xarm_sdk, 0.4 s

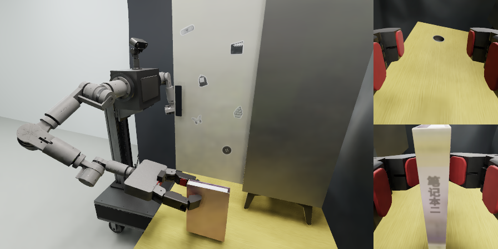R 650 -573 202, 98 3 -19, 2 -100 -1, 16. L 765 249 191, 94 -4 -34, 0 -99 12, 106. Base. Head 0 34. Camera 755 -1133 707, -26 90 -34, 96 28 0
right.set_servo_cartesian([649.5, -573.3, 202.5, -176.1, -79.3, -2.4])
right.set_gripper_position(129)
left.set_servo_cartesian([764.6, 249.0, 190.9, 160.8, -68.9, 18.3])
left.set_gripper_position(850)
base.move(0.0, 0.0, 0.0)
head.move(0.0, 33.9)

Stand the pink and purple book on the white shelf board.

right.set_servo_cartesian([642.1, -569.3, 202.7, -176.8, -79.3, -1.4])
right.set_gripper_position(57)
left.set_servo_cartesian([764.5, 249.1, 191.0, 160.9, -69.0, 18.1])
head.move(0.0, 33.8)
